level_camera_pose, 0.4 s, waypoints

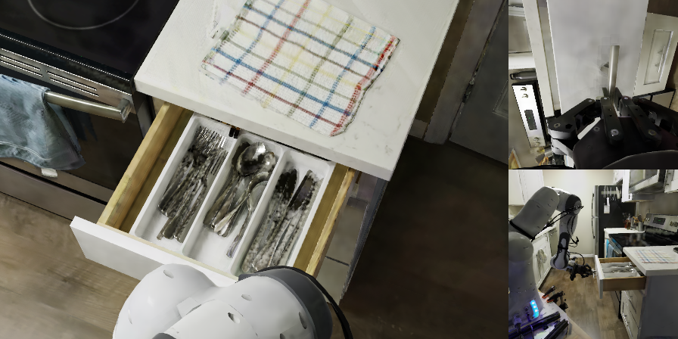R -116 1328 433, 36 36 86, -14 93 -33, 13. Camera 1190, 0 89 46, 100 0 0
R471832358536536586486593467013

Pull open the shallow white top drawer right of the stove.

R470830356536535587487594468069
